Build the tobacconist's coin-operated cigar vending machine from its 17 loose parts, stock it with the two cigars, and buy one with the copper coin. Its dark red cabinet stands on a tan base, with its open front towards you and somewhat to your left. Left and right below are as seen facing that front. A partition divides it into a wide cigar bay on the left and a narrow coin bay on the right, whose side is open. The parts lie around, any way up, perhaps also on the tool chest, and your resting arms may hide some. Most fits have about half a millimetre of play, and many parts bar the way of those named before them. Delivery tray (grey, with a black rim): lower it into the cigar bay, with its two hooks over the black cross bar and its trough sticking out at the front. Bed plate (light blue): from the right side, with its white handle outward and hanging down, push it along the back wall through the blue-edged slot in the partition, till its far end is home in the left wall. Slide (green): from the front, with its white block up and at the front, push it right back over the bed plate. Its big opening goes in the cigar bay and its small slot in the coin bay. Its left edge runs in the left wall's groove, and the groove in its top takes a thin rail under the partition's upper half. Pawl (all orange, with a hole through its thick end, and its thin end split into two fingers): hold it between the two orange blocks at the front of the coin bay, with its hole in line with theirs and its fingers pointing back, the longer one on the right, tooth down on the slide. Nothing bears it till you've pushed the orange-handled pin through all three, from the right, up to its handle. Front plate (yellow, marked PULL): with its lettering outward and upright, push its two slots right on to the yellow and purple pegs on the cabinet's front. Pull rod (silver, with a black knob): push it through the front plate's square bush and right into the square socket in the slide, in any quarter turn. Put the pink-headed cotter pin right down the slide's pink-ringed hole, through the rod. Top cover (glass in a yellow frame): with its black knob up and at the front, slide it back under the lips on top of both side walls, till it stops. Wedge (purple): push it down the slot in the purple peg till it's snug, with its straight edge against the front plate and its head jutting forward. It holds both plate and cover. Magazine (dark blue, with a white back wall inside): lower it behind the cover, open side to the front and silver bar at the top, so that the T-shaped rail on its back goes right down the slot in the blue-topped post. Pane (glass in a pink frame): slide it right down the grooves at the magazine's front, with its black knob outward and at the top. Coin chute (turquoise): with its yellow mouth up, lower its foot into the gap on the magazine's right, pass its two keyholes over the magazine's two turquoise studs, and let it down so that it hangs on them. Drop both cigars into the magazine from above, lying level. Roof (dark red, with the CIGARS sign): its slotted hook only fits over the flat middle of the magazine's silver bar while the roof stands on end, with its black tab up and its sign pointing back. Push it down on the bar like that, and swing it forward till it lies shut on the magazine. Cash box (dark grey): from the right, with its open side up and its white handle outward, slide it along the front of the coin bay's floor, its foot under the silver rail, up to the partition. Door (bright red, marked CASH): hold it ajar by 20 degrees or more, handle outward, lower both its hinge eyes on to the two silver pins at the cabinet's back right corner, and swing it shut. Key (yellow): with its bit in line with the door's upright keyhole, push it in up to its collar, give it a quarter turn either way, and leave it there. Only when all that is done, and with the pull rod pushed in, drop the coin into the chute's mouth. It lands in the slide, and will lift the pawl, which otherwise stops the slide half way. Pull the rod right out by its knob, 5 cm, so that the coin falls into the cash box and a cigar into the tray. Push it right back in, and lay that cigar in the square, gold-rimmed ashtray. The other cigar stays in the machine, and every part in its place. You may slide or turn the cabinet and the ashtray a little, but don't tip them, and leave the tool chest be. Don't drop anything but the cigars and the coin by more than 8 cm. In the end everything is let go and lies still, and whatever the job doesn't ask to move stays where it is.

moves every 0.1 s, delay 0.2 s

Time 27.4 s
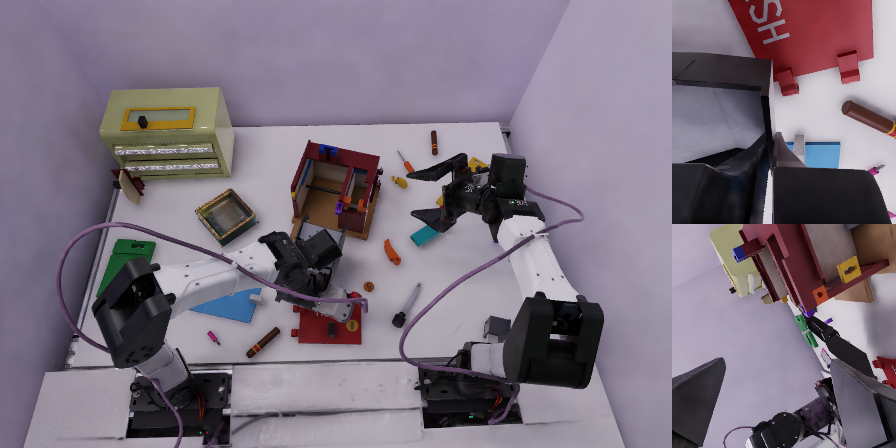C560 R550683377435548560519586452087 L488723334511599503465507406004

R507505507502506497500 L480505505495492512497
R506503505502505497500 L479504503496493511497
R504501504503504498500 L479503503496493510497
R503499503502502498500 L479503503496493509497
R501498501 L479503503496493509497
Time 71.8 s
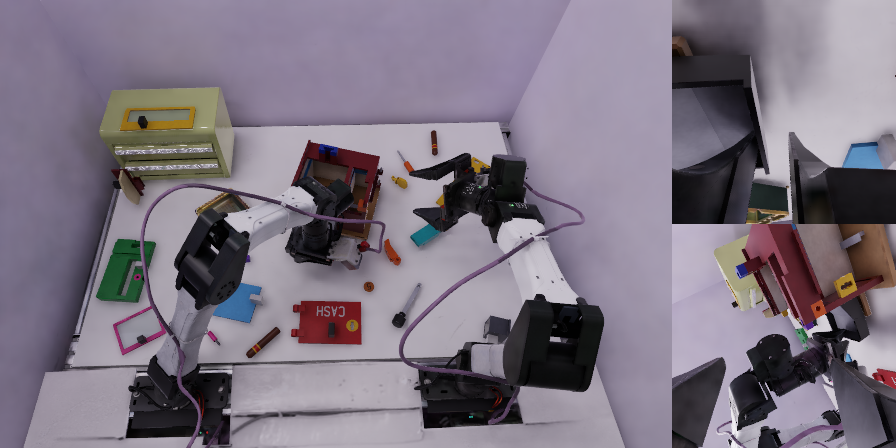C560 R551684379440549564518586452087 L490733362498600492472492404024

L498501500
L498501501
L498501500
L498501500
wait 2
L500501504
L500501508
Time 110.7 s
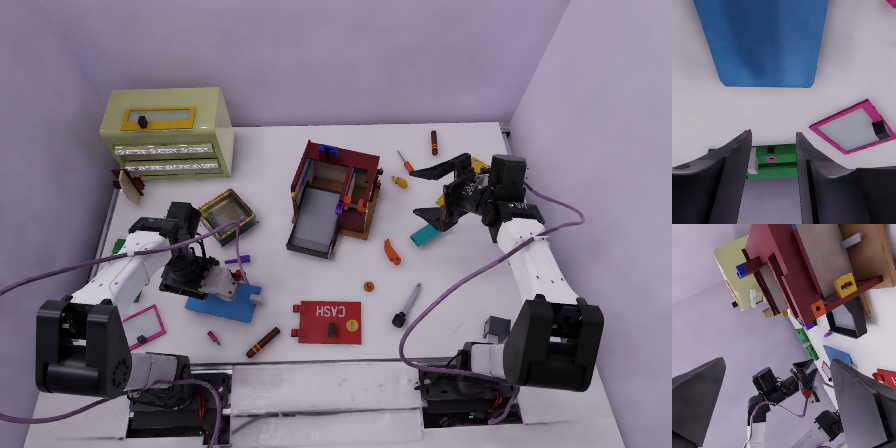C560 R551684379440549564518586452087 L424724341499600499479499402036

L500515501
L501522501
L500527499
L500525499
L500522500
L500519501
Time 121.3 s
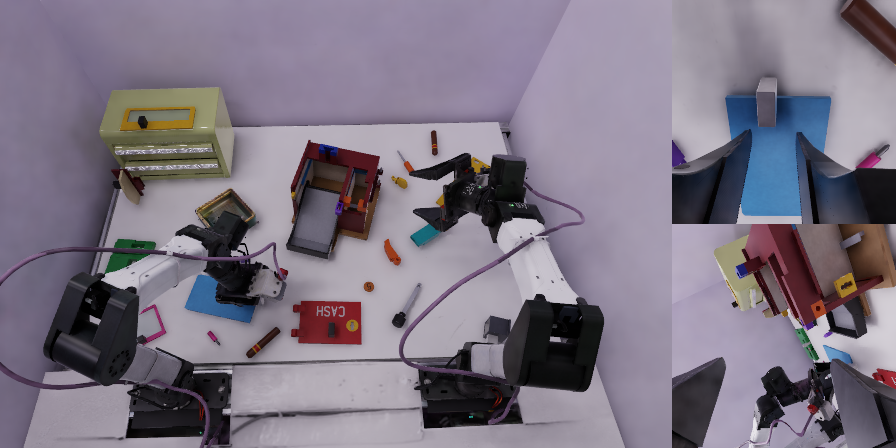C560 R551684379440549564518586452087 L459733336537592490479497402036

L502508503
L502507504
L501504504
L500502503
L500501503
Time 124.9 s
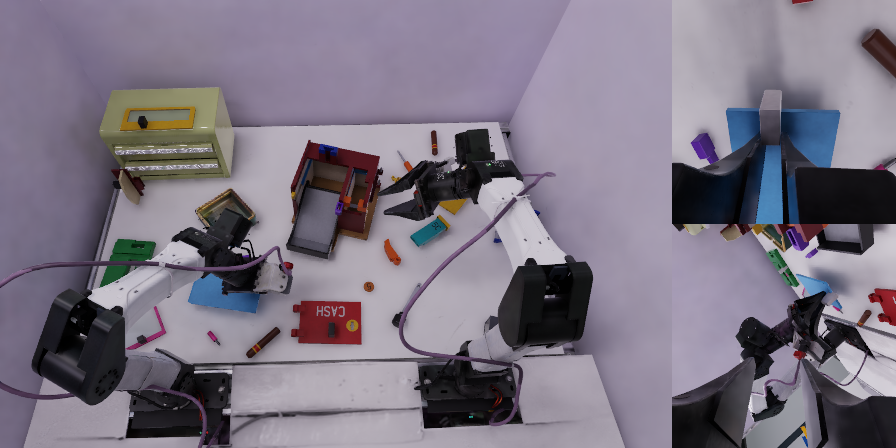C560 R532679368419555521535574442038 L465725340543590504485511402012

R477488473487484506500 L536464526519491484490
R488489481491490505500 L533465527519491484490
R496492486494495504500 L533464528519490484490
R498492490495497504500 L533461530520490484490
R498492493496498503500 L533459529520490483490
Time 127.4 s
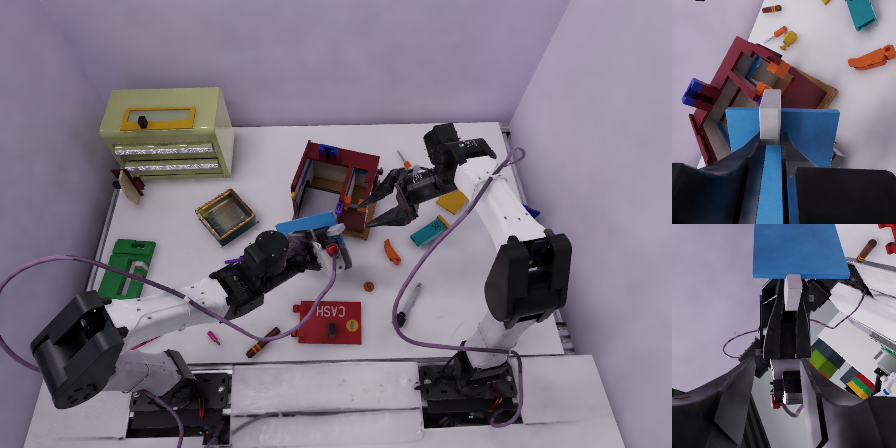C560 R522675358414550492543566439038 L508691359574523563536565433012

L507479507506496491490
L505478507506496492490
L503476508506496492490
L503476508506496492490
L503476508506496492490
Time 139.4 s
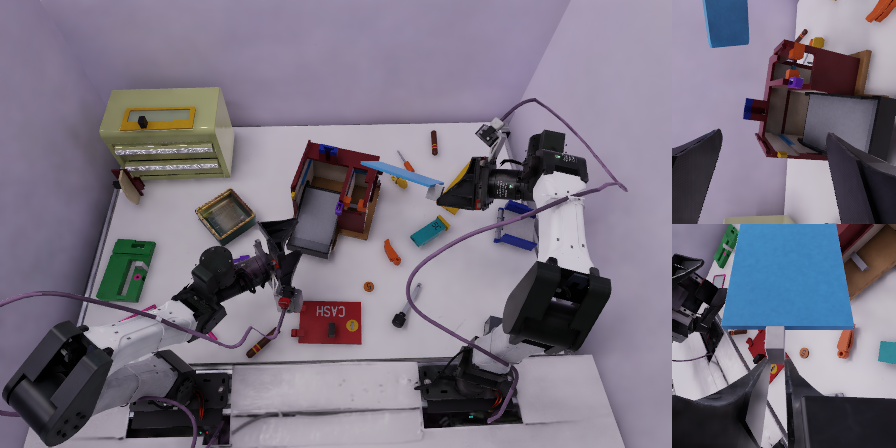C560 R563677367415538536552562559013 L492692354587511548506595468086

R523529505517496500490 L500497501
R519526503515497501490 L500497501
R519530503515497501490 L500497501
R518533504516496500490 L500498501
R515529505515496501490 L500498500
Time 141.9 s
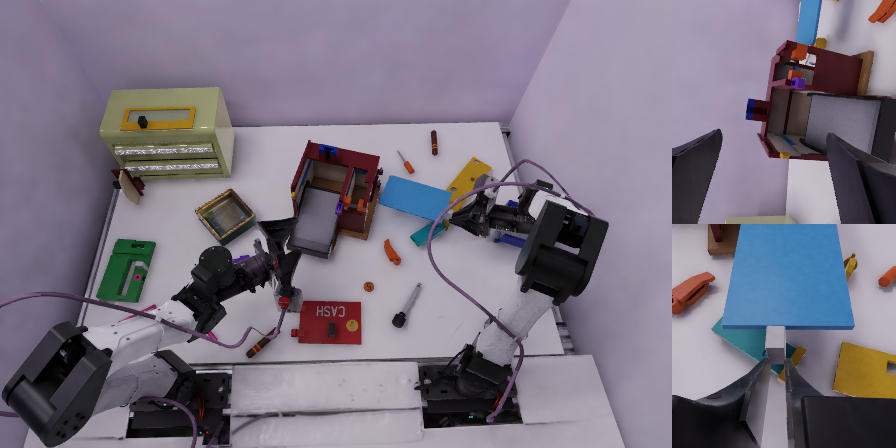C560 R579720382414532539539494592013 L492691354587510548506595469086

R484493492497500509490
R486491493498500509490
R488491493498500509490
R489490494498500508490
R489490494499500508490
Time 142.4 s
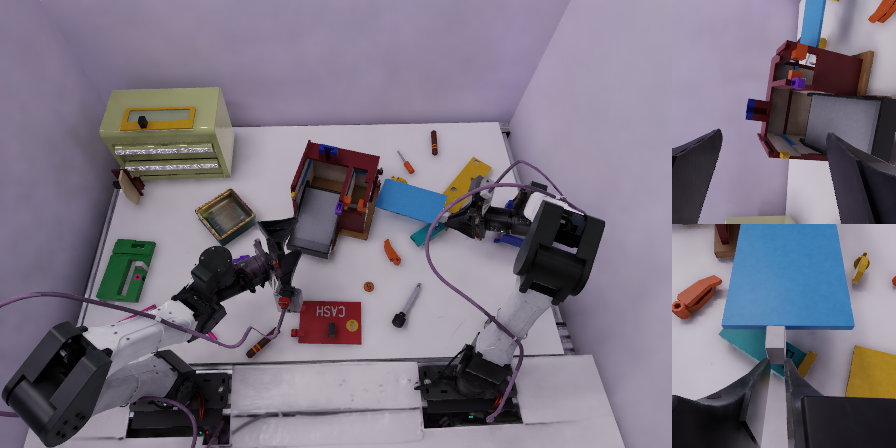C560 R577720382413532538539497592013 L492691354587510548506595469086

R489491495499500508490
R490491495499500508490
R493494497499500506490
R496496498499500504490
R499499499
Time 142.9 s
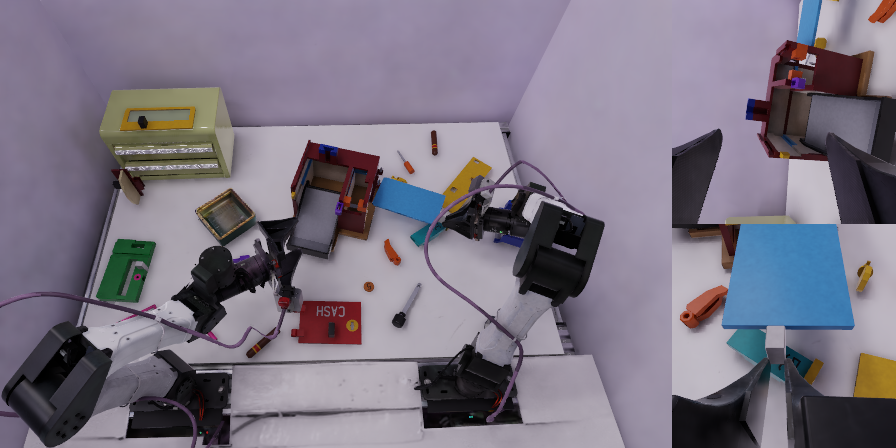C560 R575718381411527538539499592013 L492691354587510548506595469086

hold
hold
R500501499
R500502499
hold
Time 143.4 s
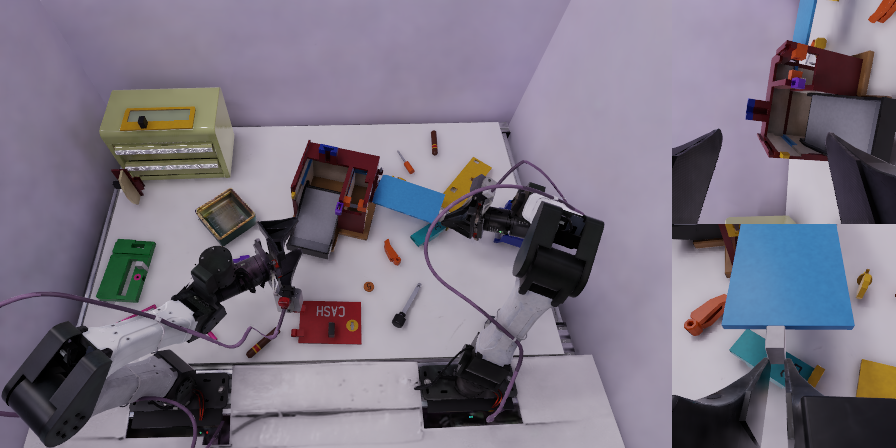C560 R574718381411525538539500592013 L492691354587510548506595469086

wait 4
R501502502500498499490
R501502504500497500490
R501502507500495500490
R503503511501494499490
R502504510501494499490
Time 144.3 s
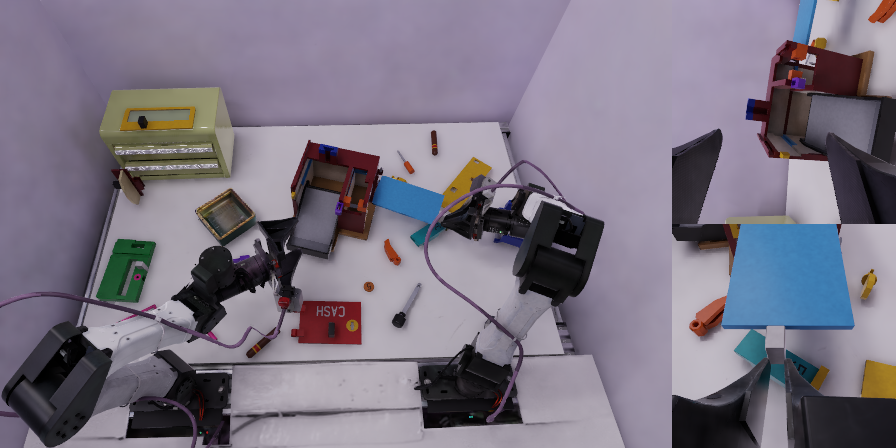C560 R574717381410525536537501593013 L492691354587510548506595469086

R501504508500494500490
R501504507500494500490
R502505508500494500490
R502505507500493499490
R501505506499493499490
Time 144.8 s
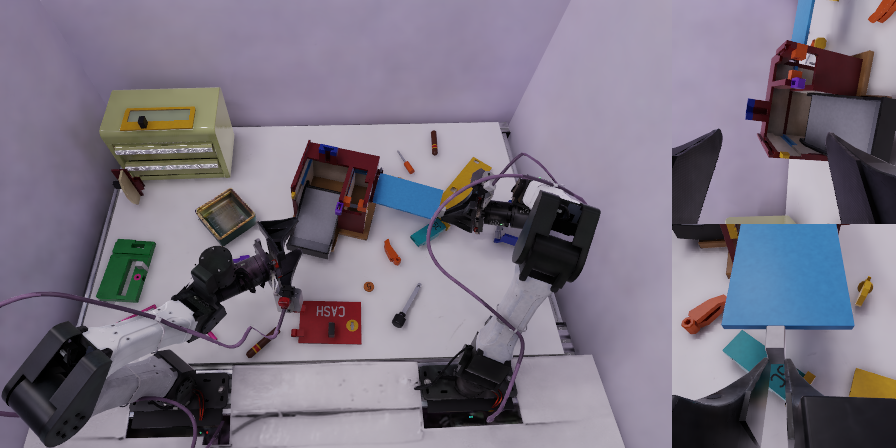C560 R575718385408524530531500595013 L492691354587510548506595469086

R498504505499494499490
R494505502498496499490
R492505501498497499490
R492506502
R493506504
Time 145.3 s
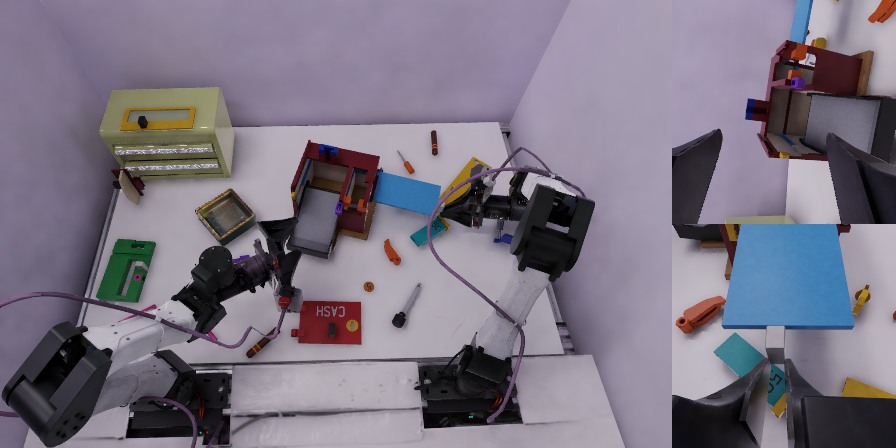C560 R574717387406523526527499596013 L492691354587510548506595469086

R493505505
R493504505
R492502507
R492499508
R492497510
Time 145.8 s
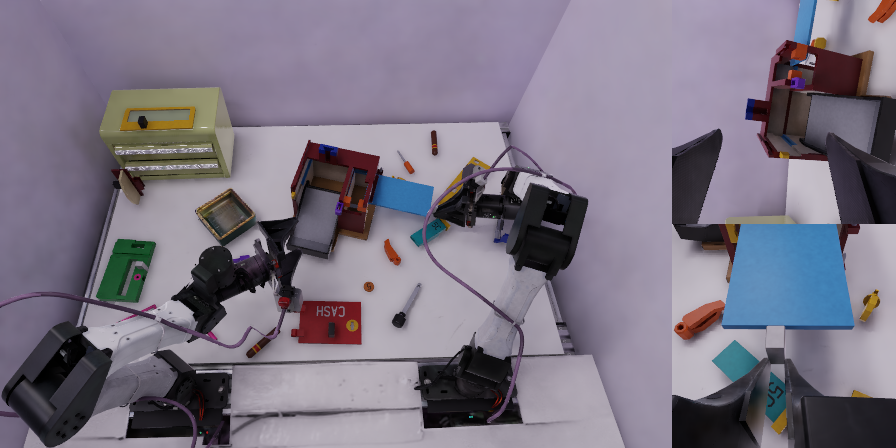C560 R570720388406524524525502597013 L492691354587510548506595469086

R493495511
R493495511
R493496511
R492496511
R495495510503501500490
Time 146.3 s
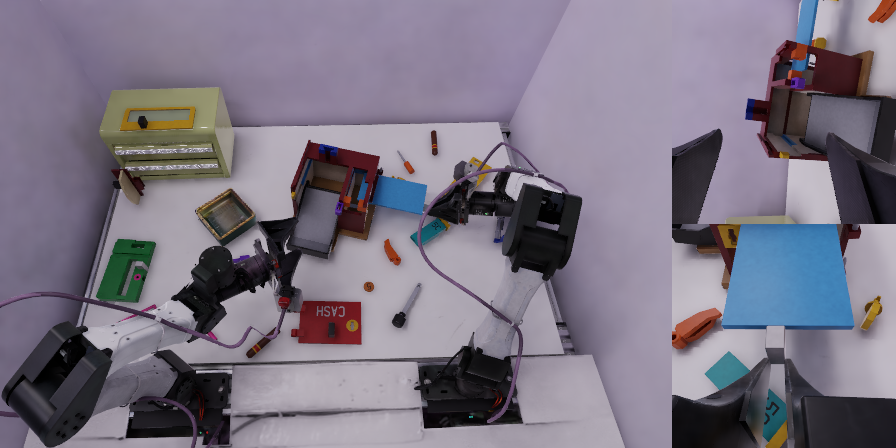C560 R567720390406525523525502597013 L492691354587510548506595469086

R495494510503501500490
R496494510503501500490
R496494509503501500490
R496494509504500499490
R498494508504501499490
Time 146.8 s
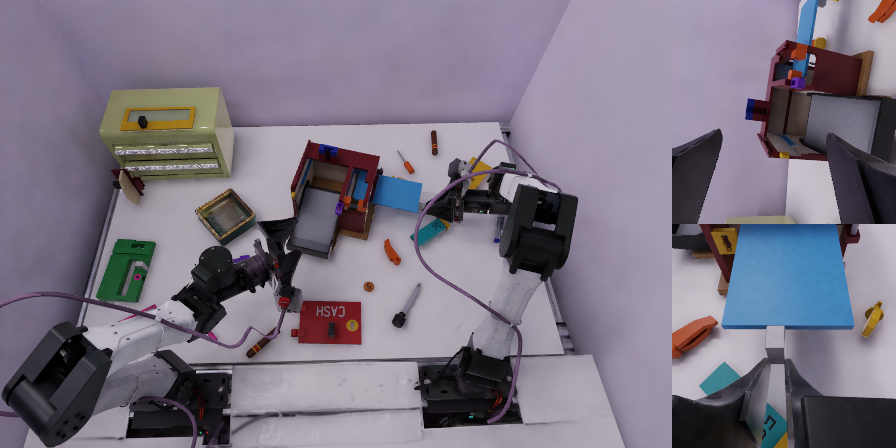C560 R564720391406525523525504597013 L492691354587510548506595469086

R498494507503501499490
R498494506503501499490
R498494507503500499490
R498494507504500499490
R499495506504500499490
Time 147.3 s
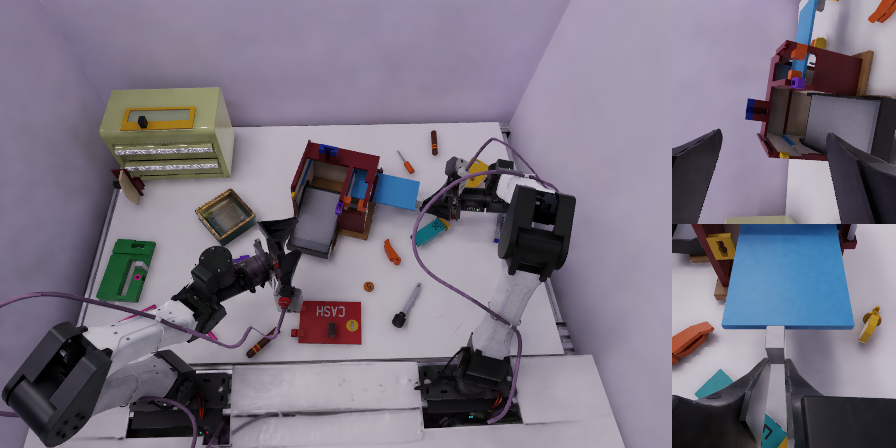C560 R563720393406525524525503597013 L492691354587510548506595469086

R501495506504500499490
R501495505504500499490
R501495505503500499490
R501495505503500499490
R501495505503500499490
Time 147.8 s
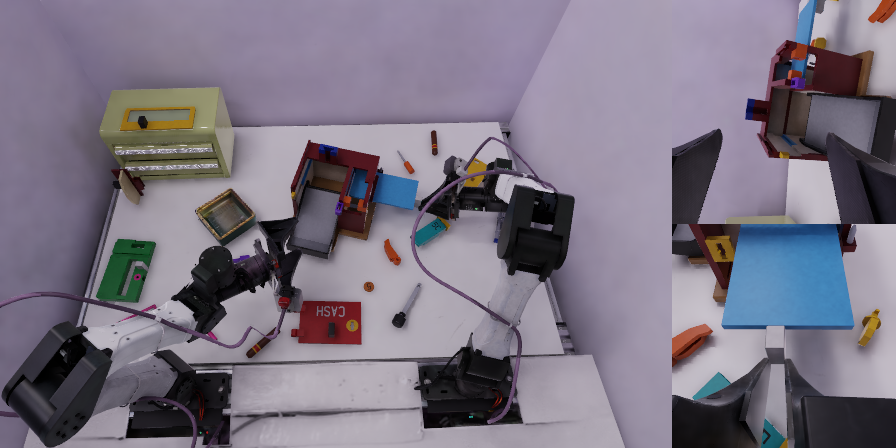C560 R562720393406525524525503597013 L492691354587510548506595469086

R501495504503500499490
R501495504
R501496503
R501497503
R501499502
R501499502
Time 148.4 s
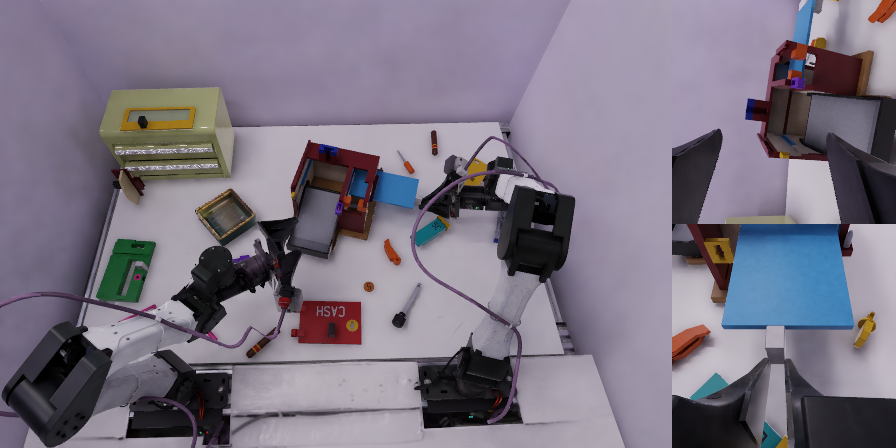C560 R562719394406525524525501597013 L492691354587510548506595469086

hold
hold
hold
hold
hold
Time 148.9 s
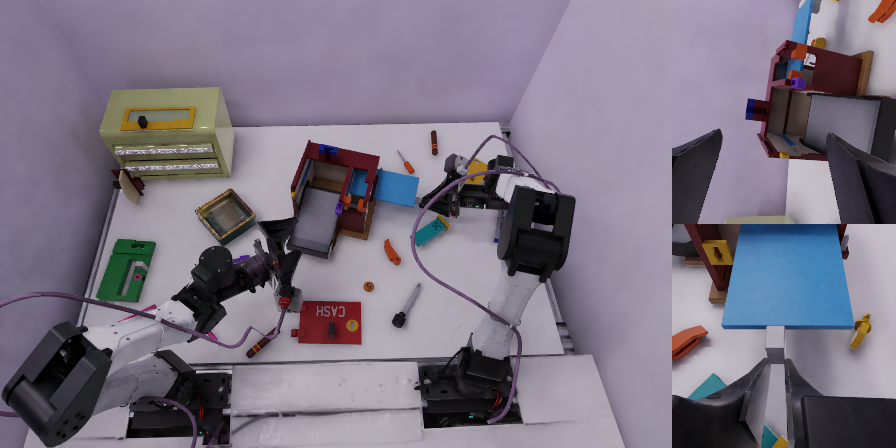C560 R562719394406525524525500597013 L492691354587510548506595469086

R499501500
R499501501
R498501502
R497501503500499500490
R497501503
R497501503
R497504501
R497505501499499500490
R497505501
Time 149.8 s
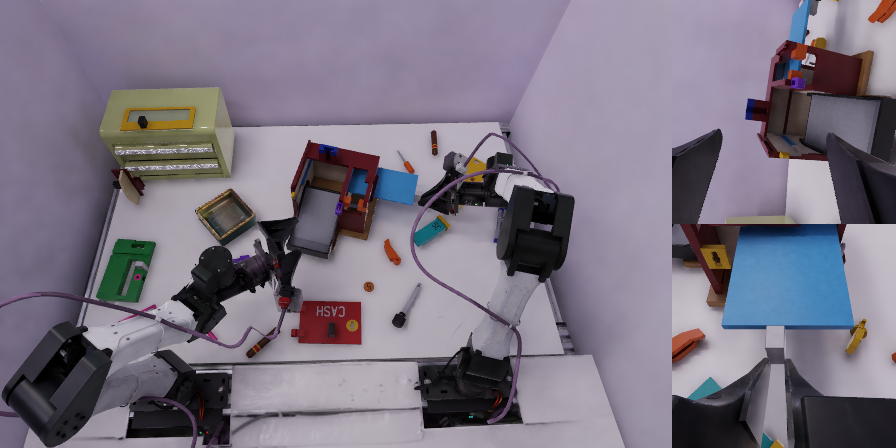C560 R561718395406525524524499597013 L492691354587510548506595469086

R496505501
R496506501
R495507501
R494507501
R493507501500500501490
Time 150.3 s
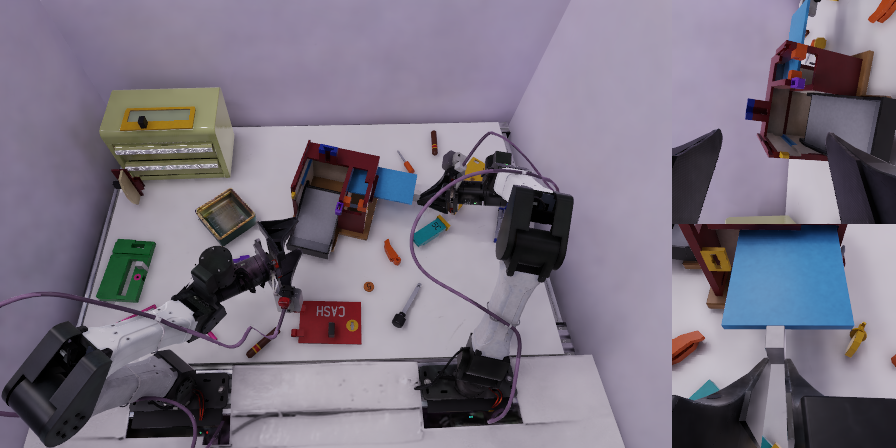C560 R561717396406525523524499597013 L492691354587510548506595469086

R494507500
R495507499
R496505499
R496504499
R496503499500501501490
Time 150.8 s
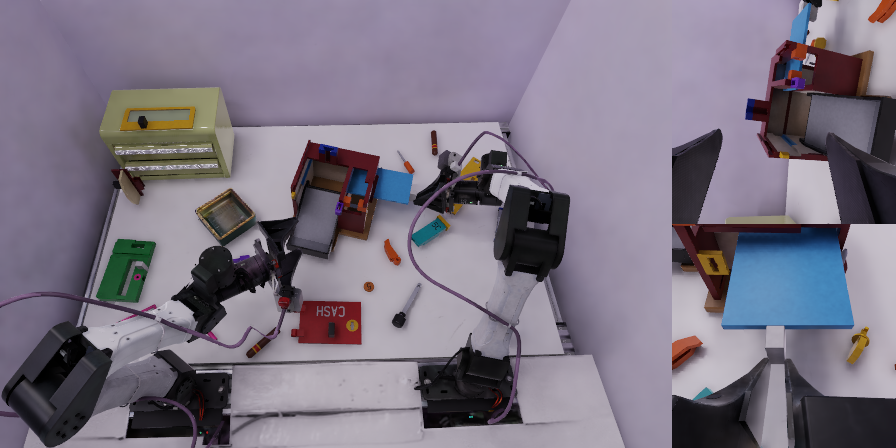C560 R558718396406525523523499597013 L492691354587510548506595469086

R496502499
R497502499
R499502499
R500502499
R500502498
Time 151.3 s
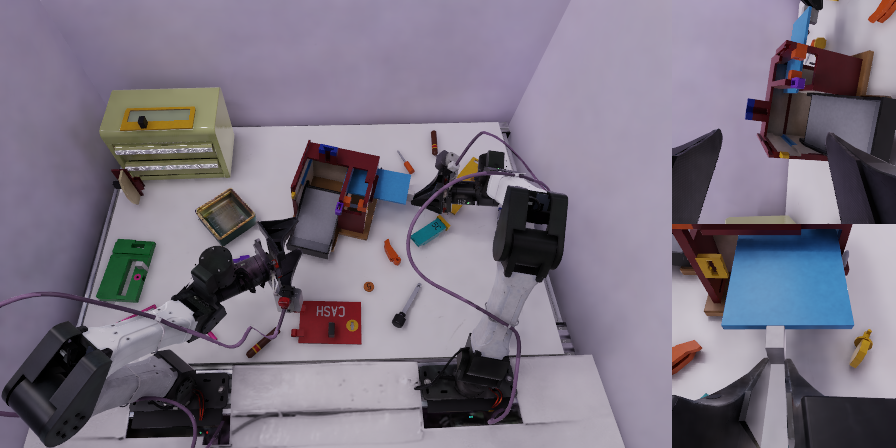C560 R557719397406524523524500597013 L492691354587510548506595469086

R500502498
R500502498
hold
hold
hold
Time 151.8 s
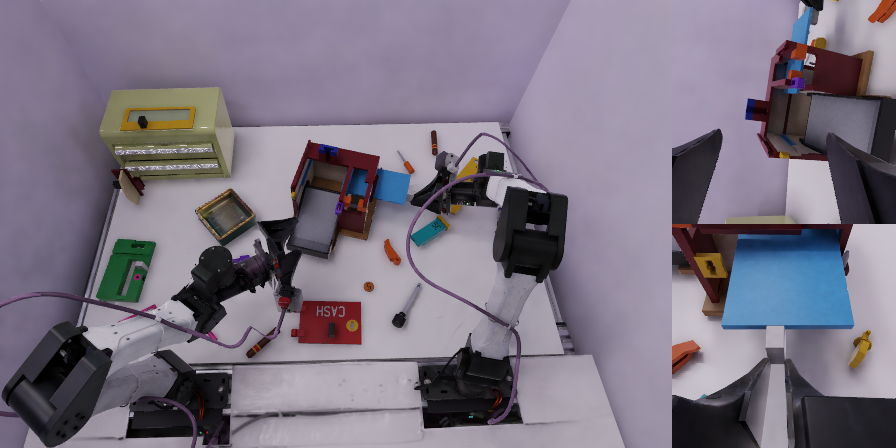C560 R557719397406524524524499597013 L492691354587510548506595469086

hold
R495500500
R490500501
R485500503
R482499505
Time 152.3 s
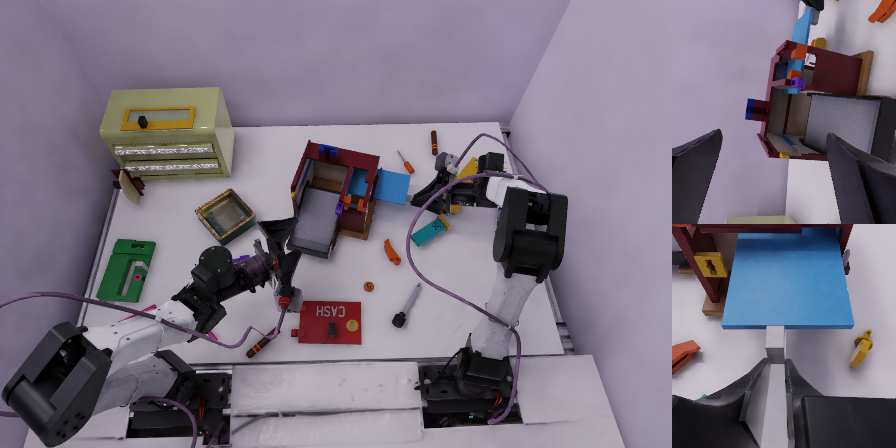C560 R557719396406524524525500597013 L492691354587510548506595469086

R481499507
R483499509
R484500510
R485500511
R485501511501502498490
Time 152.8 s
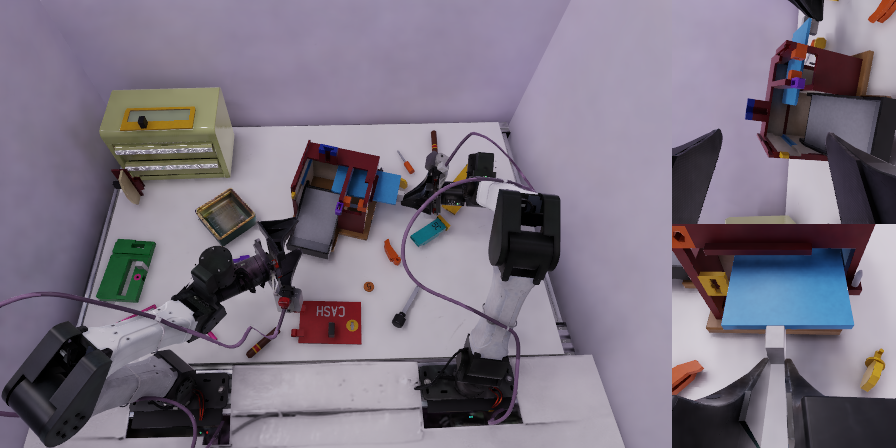C560 R550719397405522522523501597013 L492691354587510548506595469086

R485502511501502497490
R486503512501503497490
R486503512502503496490
R486503512502503496490
R486503513502504496490
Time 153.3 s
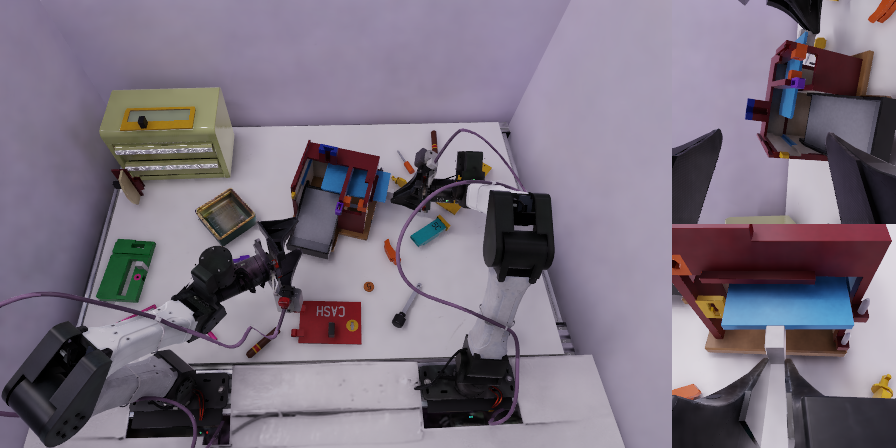C560 R544718398404521521522502598013 L492691354587510548506595469086

R491504512502504496490
R492504512502504497490
R493504512502504497490
R492505512502504497490
R491505512502503497490
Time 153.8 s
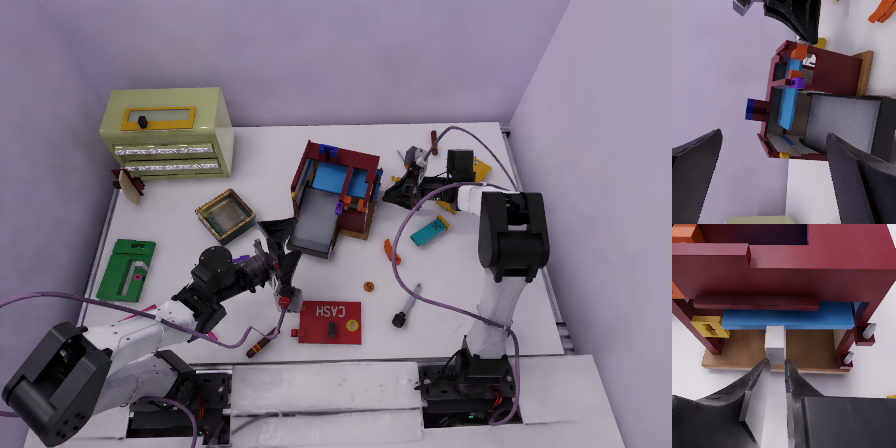C560 R539718399405522521522502598013 L492691354587510548506595469086

R490505512502503497490
R490505512502503497490
R492506512502503497490
R495506511502503498490
R497506511502503498490
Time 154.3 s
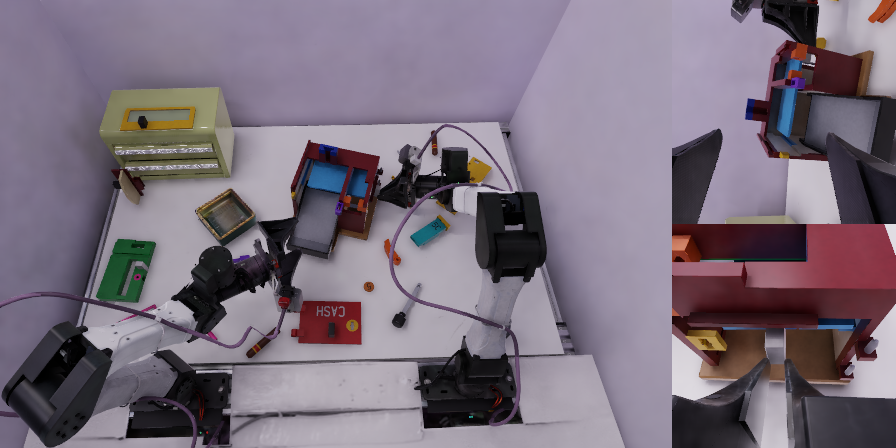C560 R536718400405522521522502597013 L492691354587510548506595469086

R499506511502503498490
R499506511503503498490
R499506511503502498490
R500506510502502498490
R500507507
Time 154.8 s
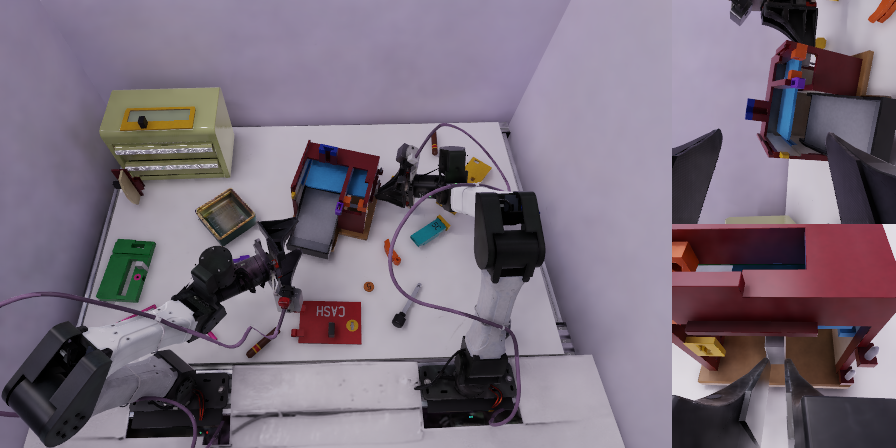C560 R535717400405522522523502597013 L492691354587510548506595469086

R501506506
R501503505
R501500504
R501499502
hold
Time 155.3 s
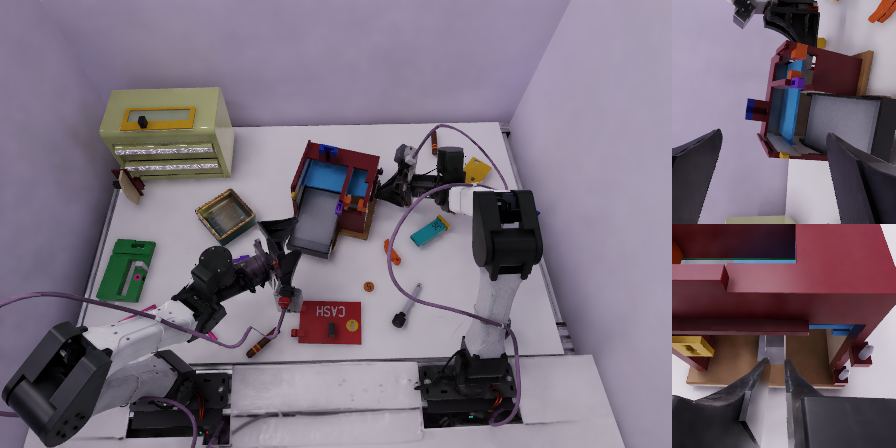C560 R534719402406523524524500597013 L492691354587510548506595469086

hold
hold
R501501501500502500490
R502502502500505501490
R501504502500504501490
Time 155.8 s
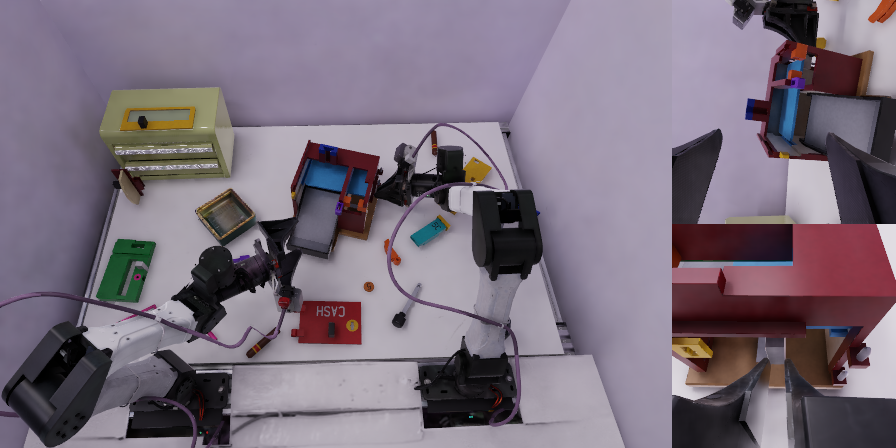C560 R534719402406524524524501597013 L492691354587510548506595469086

R501506502501504501490
R502507503501503500490
R502509503502503499490
R502508503502503499490
R503508502501503499490
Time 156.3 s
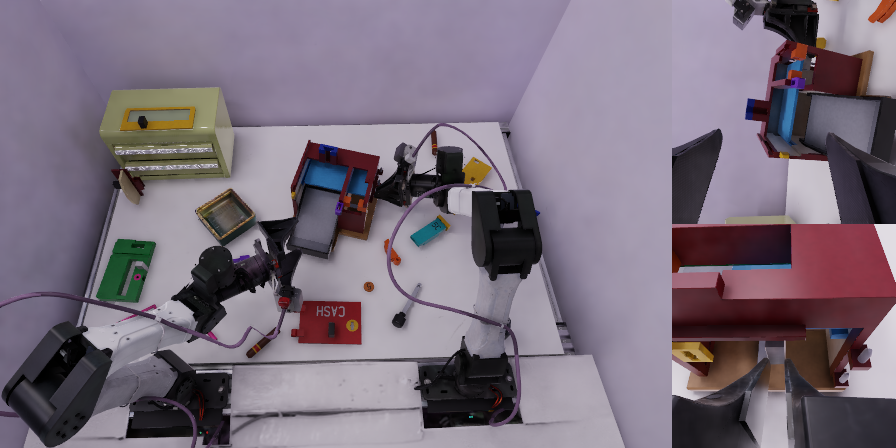C560 R533719402406522524525502597013 L492691354587510548506595469086

R503507502501503499490
R504507502501503499490
R504507501501503499490
R504507502501503499490
R503507501500503499490
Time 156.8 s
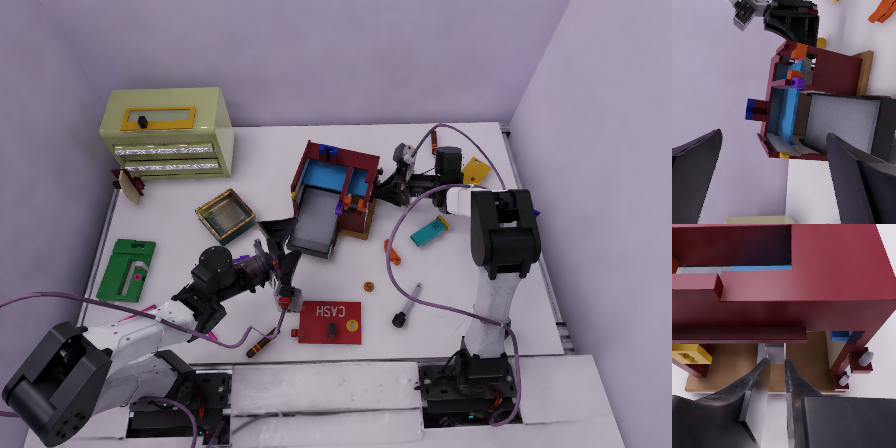C560 R533719403405522524525501597013 L492691354587510548506595469086

R502506500
R502505500
R502504500
R502504499
R502503499
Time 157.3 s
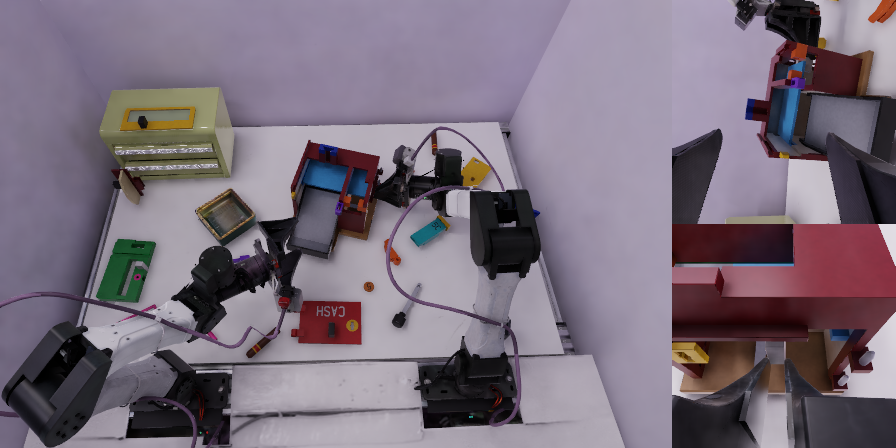C560 R533720403406521525526499597013 L492691354587510548506595469086

R502503499
R502502500
R502502500
R501502500
hold
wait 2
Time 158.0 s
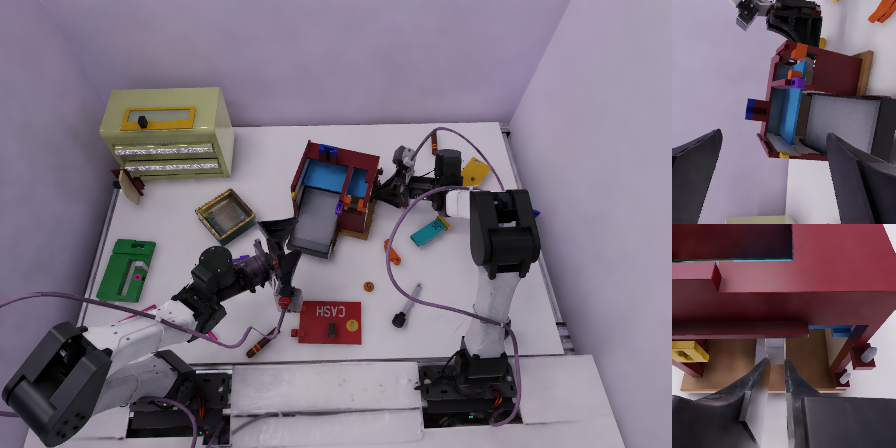C560 R533721403406522526527501596013 L492691354587510548506595469086

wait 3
R499499501
R497499501
R495499502
R494499502500499500490
R492499503
R491499503
R492499504
R493499504
R493499504
R493499504
R493499504
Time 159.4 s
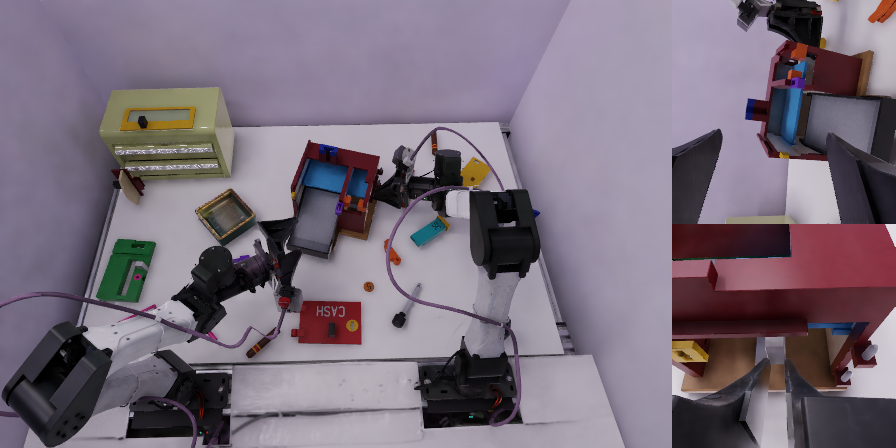C560 R533721403406522526527502596013 L492691354587510548506595469086

R494499504
R497499503
R499499502
R500499502
R500499502
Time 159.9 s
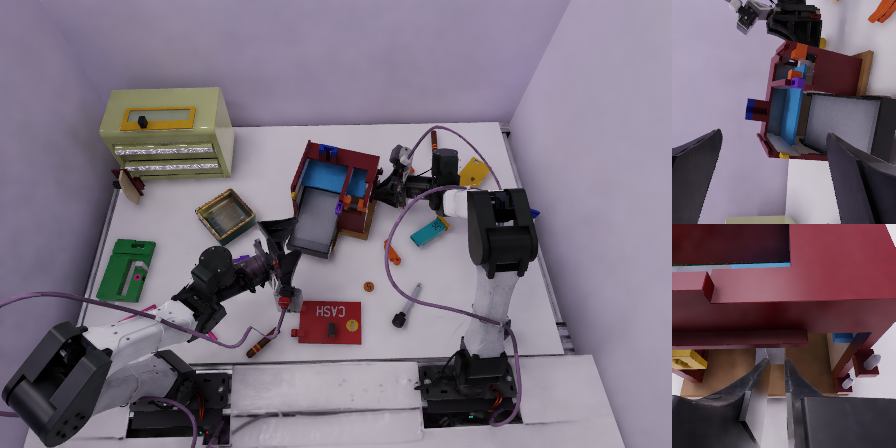C560 R532721403406522526527502596013 L492691354587510548506595469086

R500499502
R500499502
R500499502
R500499502
R500499502
R500499502
R500499502
R501500501
R502500501
R502500501500500499520
R502500501501500499520
R502500501501500499519
R500498495500497501500
R499497493500496502500
R499497493500496502500
R498496493501496502500
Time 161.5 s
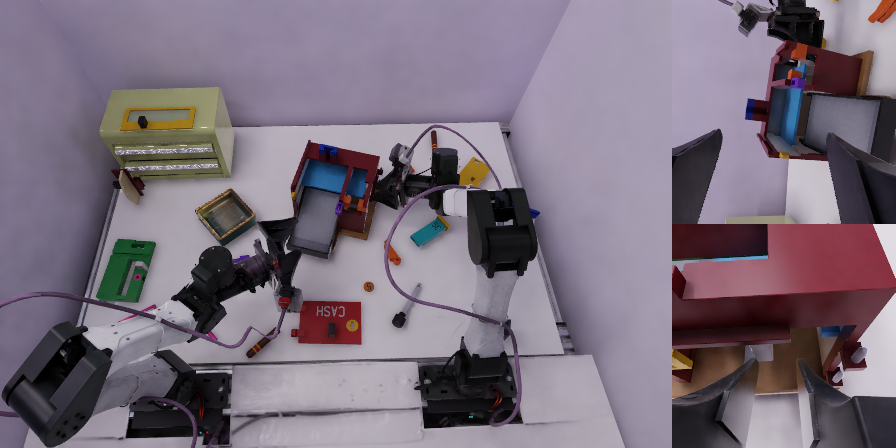C560 R533723405408525529531502595032 L492691354587510548506595469086

R497495493501496502500
R497496494501496502500
R498496495501497502500
R499497496
R499498498
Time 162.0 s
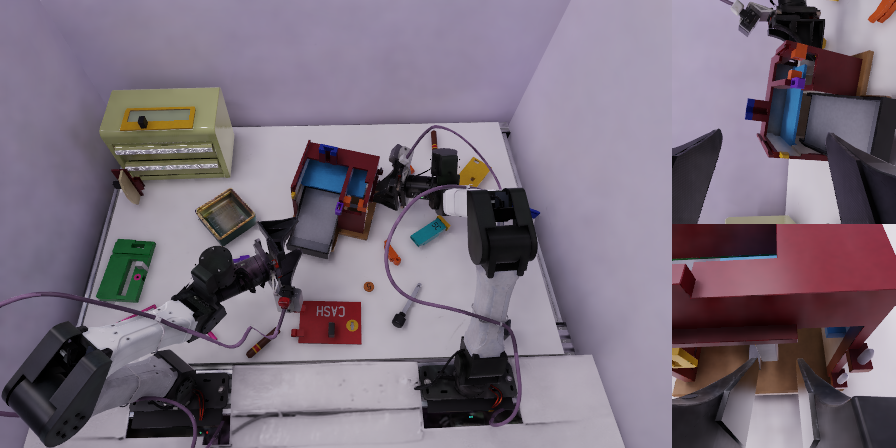C560 R532722404407524527528502596032 L492691354587510548506595469086

R500498499
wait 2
R505499497500500499500
R510499494
R515498491498499499500
R520497488497499500500
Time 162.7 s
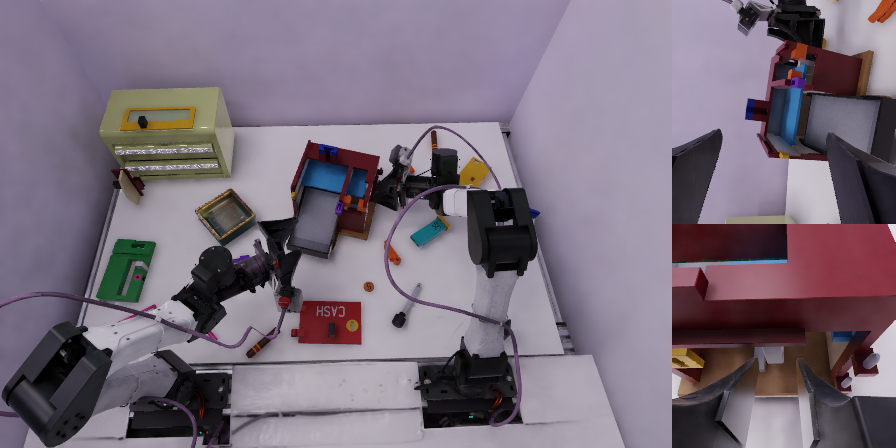C560 R532722403406523525526502596032 L492691354587510548506595469086

R523494489496501500530
R524492490495502500530
R524492488492504500522
R525492486488506501500
R526493483484509501500
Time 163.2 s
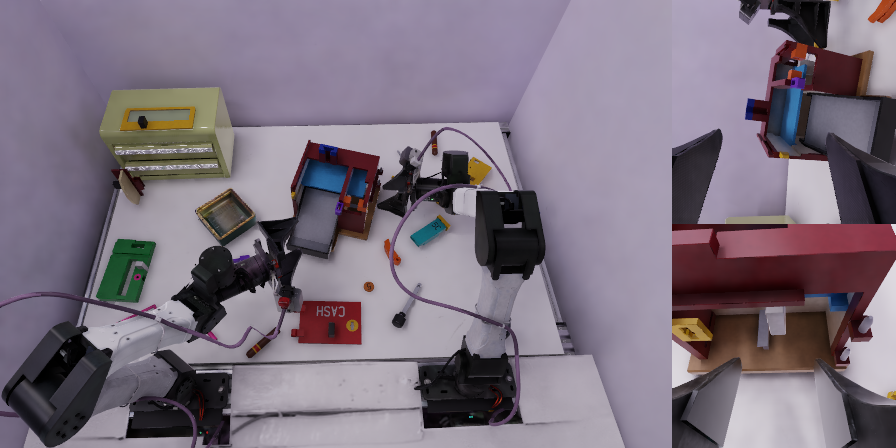C560 R539721401407525526528505596062 L492691354587510548506595469086

R526493480481512501500
R526493477477514502500
R527494476474516502500
R529495476473519501500
R530497475471520501500
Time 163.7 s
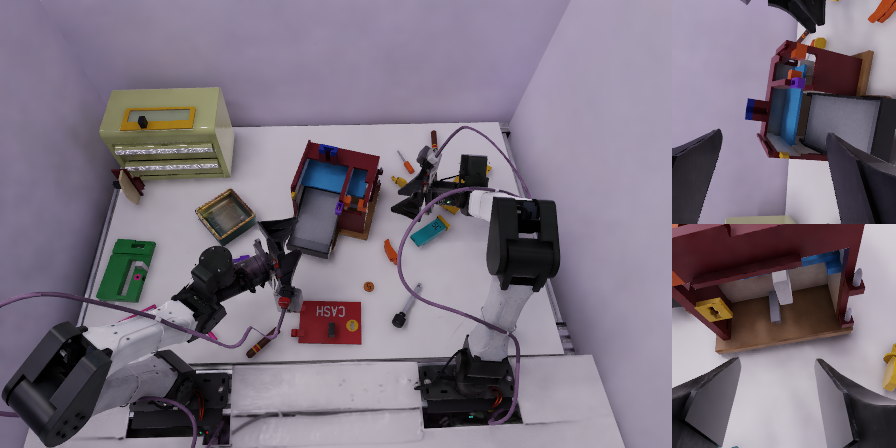C560 R548717395409527532538521590062 L492691354587510548506595469086

R529499473471521501500
R529499473471521501500
R528501472471522501500
R528502472470522501500
R527503471471523502500
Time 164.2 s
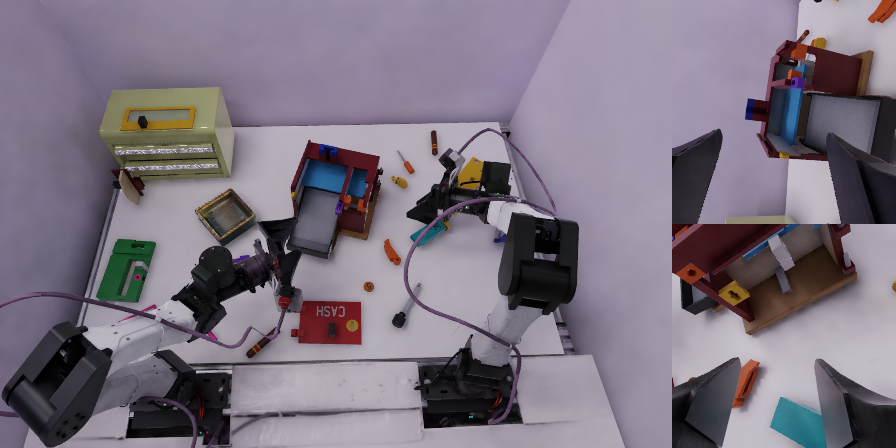C560 R558714386416535542554544572062 L492691354587510548506595469086

R526503470471523502500
R525504468471523502500
R524504469471523502500
R524504468471523502500
R523506467471523503500
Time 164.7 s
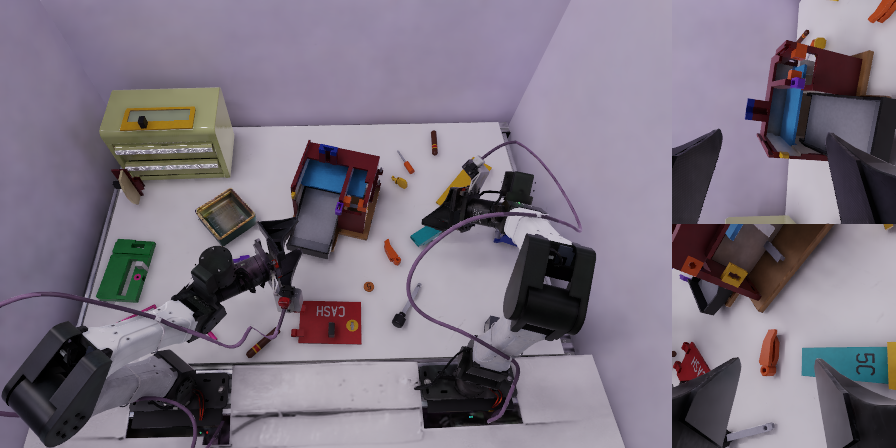C560 R566711377426545550566562543062 L492691354587510548506595469086

R522507465471524503500
R521507464472524503500
R520507464472524503500
R519506464472524503500
R519507464472524503500
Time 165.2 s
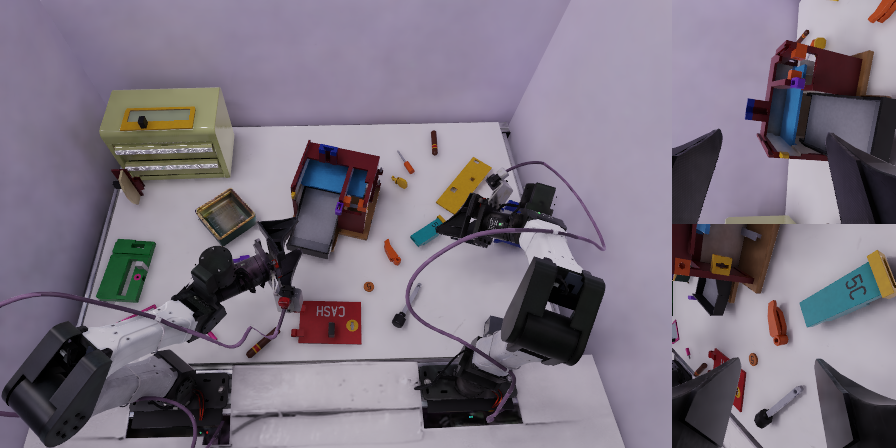C560 R574710367437555555570571508062 L492691354587510548506595469086

R517508463472524503500
R517508462472525503500
R516508462473525503500
R515508461473525503500
R514508461473525503500
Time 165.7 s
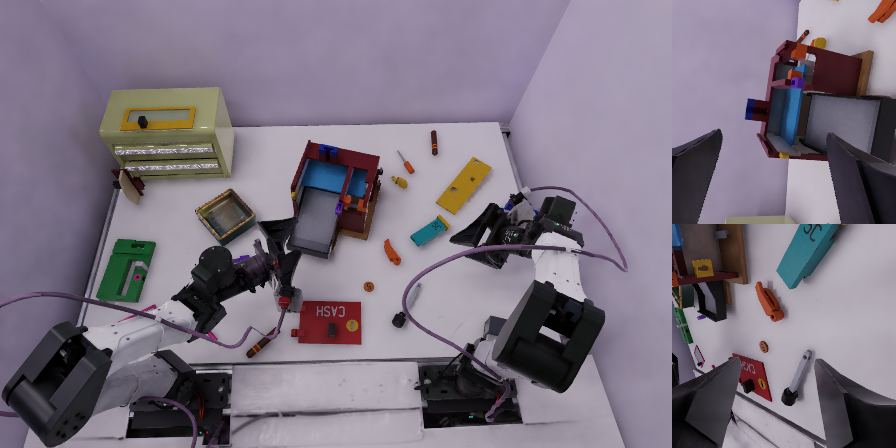C560 R580709358449565556566571477062 L492691354587510548506595469086

R513508460473525504500
R513508460473525504500
R512508459473525504500
R511508459473525503500
R510507459473525503500
